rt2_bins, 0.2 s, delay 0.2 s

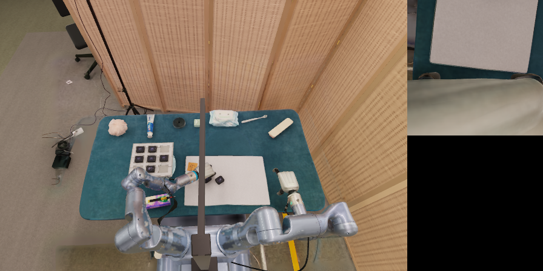R 287 -392 142, 23 38 -90, 95 9 29, 103, tips -24 69 138, -34 157 144, -32 80 87, -47 77 77, -62 78 66. L 370 -29 16, -11 -9 -99, 50 -87 2, 48, tips 1 87 125, 17 130 143, 24 77 98, 36 78 78, 52 78 69. Camera -129 -8 1287, 53 -1 -85, -3 -100 -1

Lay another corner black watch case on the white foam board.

0 128 128 128 128 128 128 0 128 128 128 128 128 128 128 128 128 128 128 128 128 128 128 128 128 127 128 128 128 89 128 128 128 128 128 128 128 128 128 128 128 128 128 128 128
